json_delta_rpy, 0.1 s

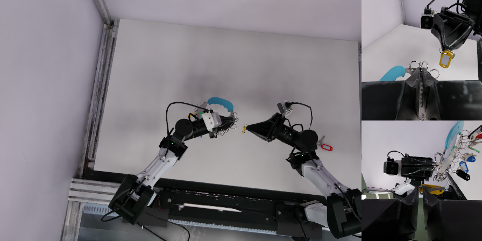R 282 -46 247, 38 92 6, 8 3 -100, 3. L 303 33 236, 42 -91 3, -91 -42 2, 2. Camera 11 173 1369, 23 3 -97, 11 -99 0

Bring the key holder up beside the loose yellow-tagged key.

{"right": {"grip": 0.00}, "left": {"grip": 0.00}}
